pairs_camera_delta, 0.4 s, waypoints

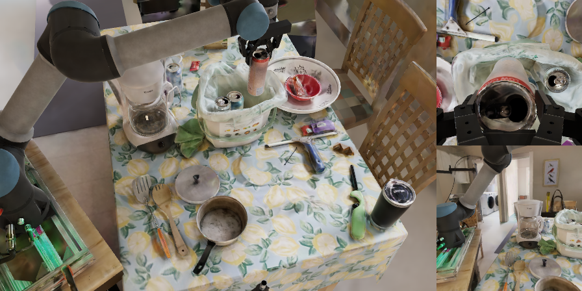R 122 -263 1181, 0 63 78, -92 30 -24, 52. Camera 1141, 0 -63 -78

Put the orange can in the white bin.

position x=-5 y=-8 z=+10 rotation rx=-0.3 ry=-0.6 rz=-0.1 grip=-1
